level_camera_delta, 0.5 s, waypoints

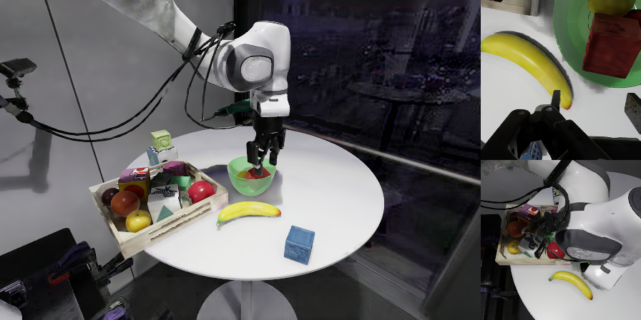R 67 334 576, 0 100 0, 66 0 75, 63. Camera 457, 0 47 88, 100 1 0

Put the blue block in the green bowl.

R566537315500471501514
